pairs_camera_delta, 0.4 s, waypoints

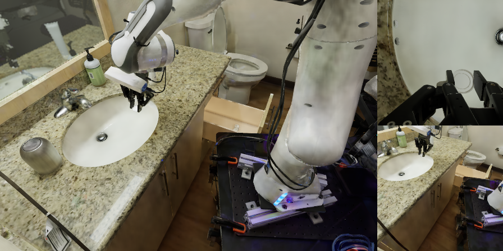R -208 -73 818, -22 74 64, -89 -42 19, 32. Camera 608, 0 -68 -73

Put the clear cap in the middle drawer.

position x=+161 y=-106 z=+116 rotation rx=+9.0 ry=+3.6 rz=-3.6 grip=-32
